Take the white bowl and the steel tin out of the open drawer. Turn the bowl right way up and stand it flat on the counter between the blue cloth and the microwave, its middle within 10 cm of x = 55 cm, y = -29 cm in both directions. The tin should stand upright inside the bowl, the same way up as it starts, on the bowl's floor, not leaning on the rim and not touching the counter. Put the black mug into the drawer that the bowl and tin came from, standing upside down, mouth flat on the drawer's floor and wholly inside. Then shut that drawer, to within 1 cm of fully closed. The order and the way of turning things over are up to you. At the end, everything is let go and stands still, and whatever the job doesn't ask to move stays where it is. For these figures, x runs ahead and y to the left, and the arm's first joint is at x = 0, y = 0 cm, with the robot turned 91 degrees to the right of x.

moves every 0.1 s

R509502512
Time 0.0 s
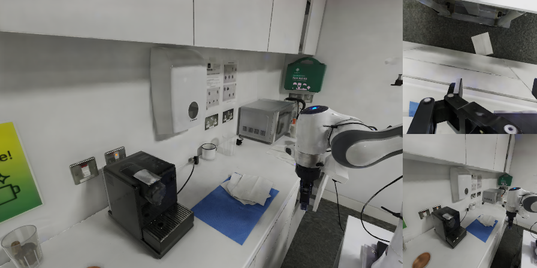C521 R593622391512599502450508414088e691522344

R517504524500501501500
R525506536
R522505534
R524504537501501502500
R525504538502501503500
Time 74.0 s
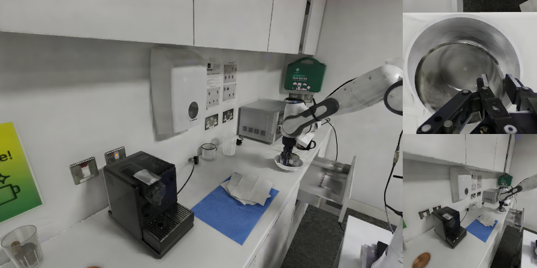C521 R621638493505600506436508423027e656522388

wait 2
R501483500
R501468501
R511458512501503501509
R522454524503505502509
R531462532503506503506
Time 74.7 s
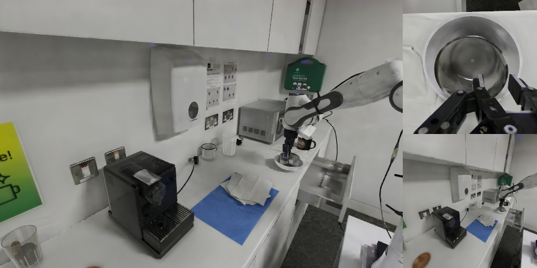C521 R623627497504600506434507425036e658522386

R535473536503506503500
R534482536502505503500
R522492526501503502500
R520497529501503501500
R521500533501504501500
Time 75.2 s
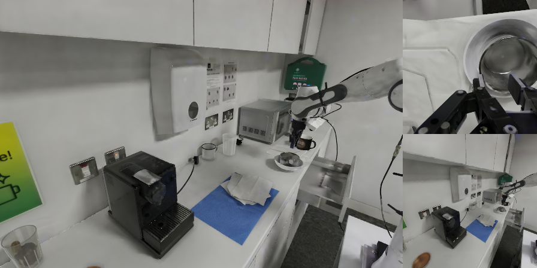C521 R634619506500600509429506430036e661522387

R525500539501504502500
R521501532501503501500
R523503534501503501500
R524503536501503501500
R528504541501504501500
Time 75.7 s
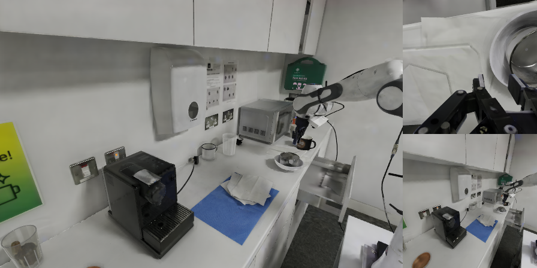C521 R643618517496599511424504435036e659524394

R523504534
R524505536501503500500
R524505538501503501500
R528504542501504501500
R523504534
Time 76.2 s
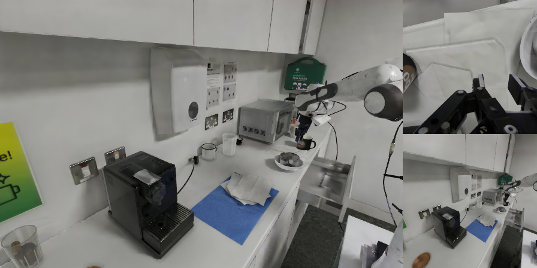C521 R652618528494599512421503439036e658528402

R525505536501503500500
R526505538501503501500
R529504543502503501500
R524505535
R525505536501503500500
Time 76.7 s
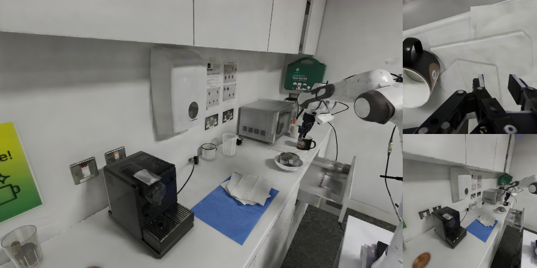C521 R662618538492599514418501443036e659534411

R524505538501503500500
R526504541502503501500
R522505536
R520506533501502500500
R517506530501502500500
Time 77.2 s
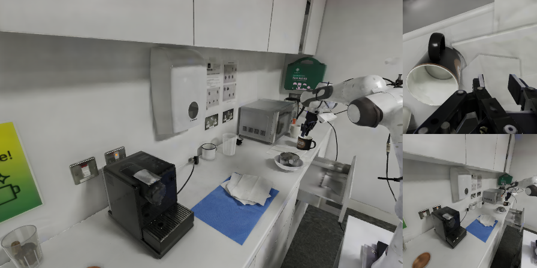C521 R670618548490598516415500447036e661540419

R514505528
R513504526501501500500
R511504523
R510504520501501500500
R508504518
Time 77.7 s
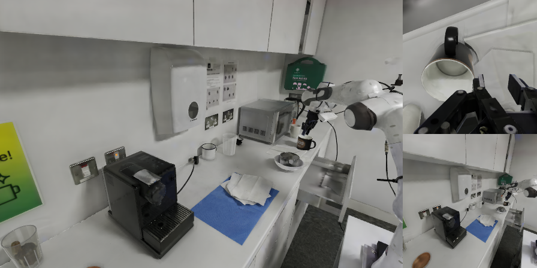C521 R674618554489598516414499449036e664545424

R508504517
R507504517
R507504516501501499500
R506505514
R504505511
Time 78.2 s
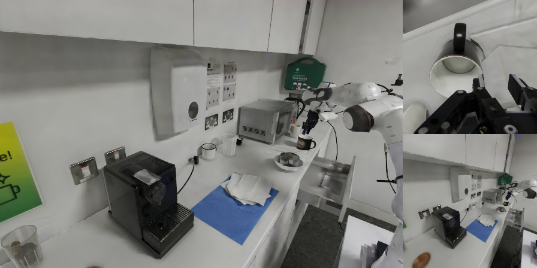C521 R676618556489598517414499450036e665548426

R502505509
R501504508
R501504507
R501504507
R501504506
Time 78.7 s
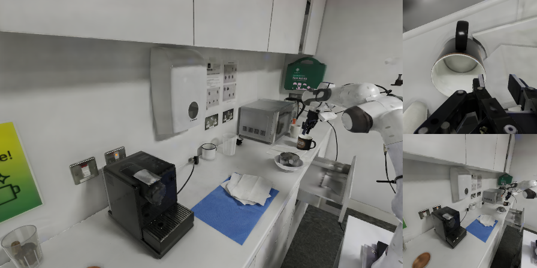C521 R677619558489598517414499450036e665549427

R501503504
R501502503
hold
hold
hold
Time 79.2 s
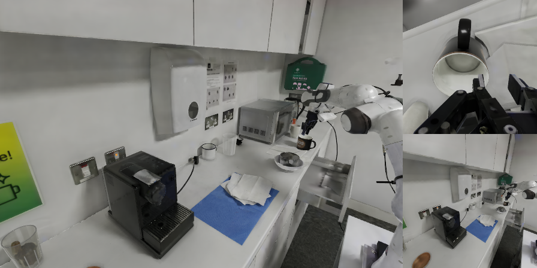C521 R677620559490598517413500450036e665551428

hold
hold
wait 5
R499511506500504500500
R498519512500507500500
R497525516500508500500
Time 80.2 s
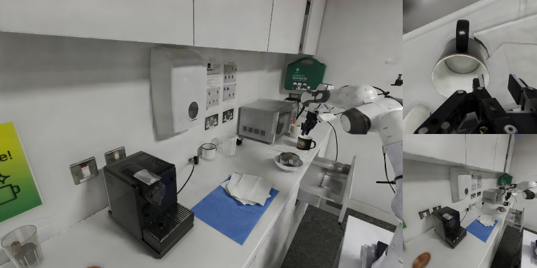C521 R676622559490598517411498454036e665552429

R497527518501507499500
R498525518502505499500
R499521518503503499500
R500513515503502499500
R500510514503501499500
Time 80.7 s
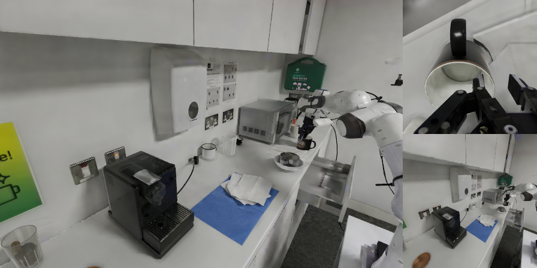C521 R676630562491598516409498458036e664557432

R500508512503500499500
R500509512503500499500
R500510512503500500500
R500511512504500500500
R500511512504500500500
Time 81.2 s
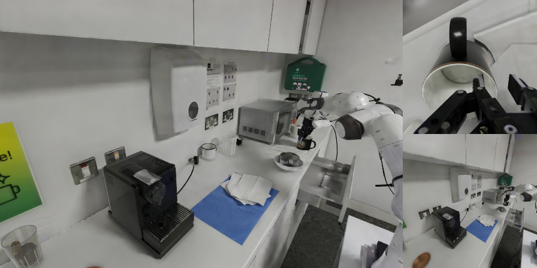C521 R675633562491598516409498458036e664558433

R500508511503500500500
R499505509503500500500
R499502509503500500500
R499501509503500500500
R499501509503500500500
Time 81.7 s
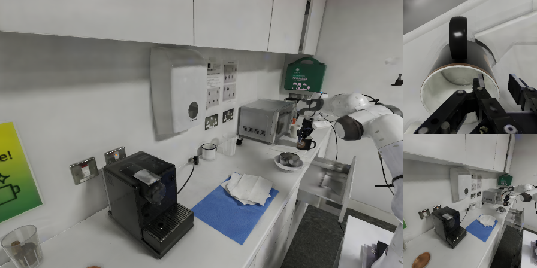C521 R675634563491598516409498459036e664559434

R499501509503500500500
R500501508
R500502506
R501501503
hold
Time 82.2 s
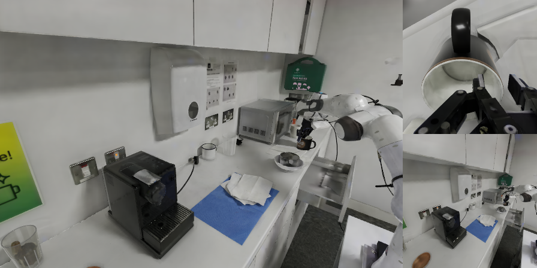C521 R675635565491598518409499459036e665560434

hold
hold
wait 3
R500500499500500500465
R500500499500500500465
R500500499500500500468
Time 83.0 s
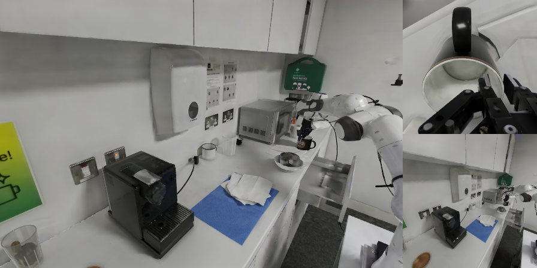C521 R675635565491598518409499459018e665560434

R500500499500500500478
R500500499500500500487
R500500499500500499495
R500500499500500499495
R500500499500500499495
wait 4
R500488499
R501476499
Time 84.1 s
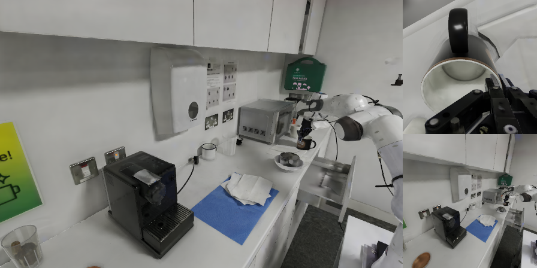C521 R675634565491598519409499459006e664560434

R497465488500497499495
R494456476500495499495
R491456462499492500495
R488460449498490500495
R488467441498489500495
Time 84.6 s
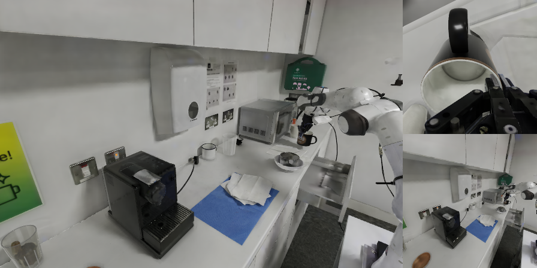C521 R672624560491598519411501454006e663551428

R492476450499491500495
R492480449499490501495
R492482448500490501495
R491481445500489500495
R493482455501491500495
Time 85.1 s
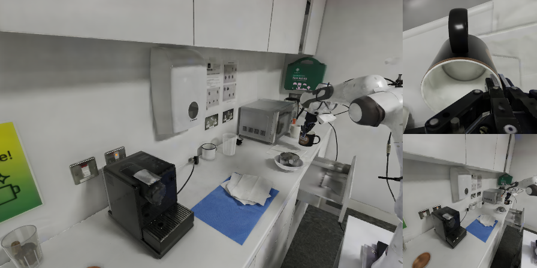C521 R668619546489598517416500446006e662538416

R490482453501490500495
R490482451501490500495
R489482447501489500495
R492484456502491501495
R490484455502491501495
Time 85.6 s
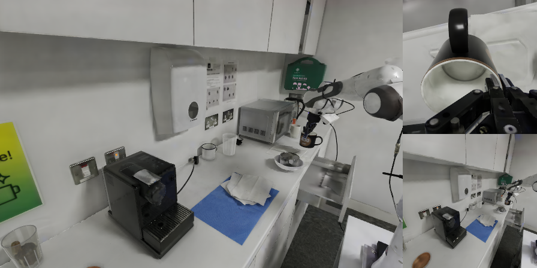C521 R663616532488598515421500438006e663529404

R489485452502490501495
R487486448502489500495
R490487458502491501495
R488486456502491501495
R488486454502490501495
